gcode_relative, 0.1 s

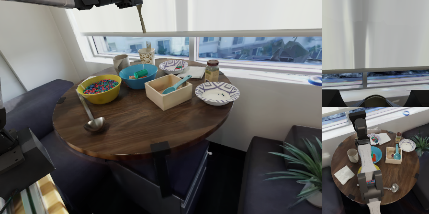R 631 51 320, 99 12 6, 11 -99 6, 32. Camera 137 -587 335, 54 62 -58, 70 -70 -10

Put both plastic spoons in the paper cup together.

G91 G1 X4.5 Y0.7 Z-23.1 A-0.2 B1.8 C-0.3 S0.0
